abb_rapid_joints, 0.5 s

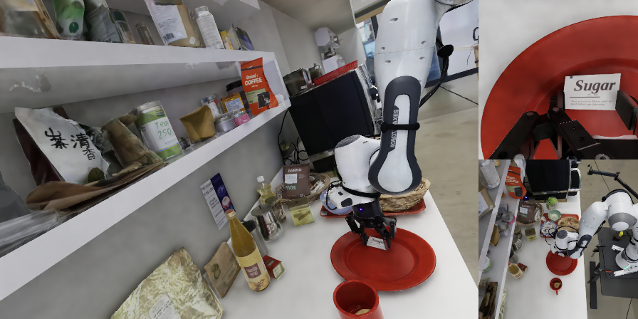R joints -7 31 2 -133 -7 164 -74, 503 -35 13, 0 0 -100, -97 25 0, 56. Camera 391 630 548, 57 -80 -21, -80 -48 -36
MoveAbsJ [-7.3,31.2,1.9,-133.5,-6.9,164.3,-74.1], vmax, fine, tool0;
g_MoveTo 56.2;

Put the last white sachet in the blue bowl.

MoveAbsJ [-6.9,24.9,1.6,-135.3,-3.4,159.7,-67.1], vmax, fine, tool0;
g_MoveTo 16.2;
